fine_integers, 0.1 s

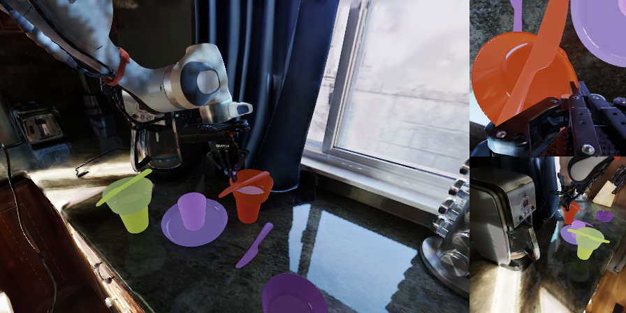R 623 -40 127, 5 -24 -97, -20 95 -25, 3. Camera 204 -396 487, 68 57 -47, 64 -77 0
62301,-3997,12682,-3133,30760,-3836,256

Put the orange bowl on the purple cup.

61527,-3445,14087,-3131,30790,-3822,0
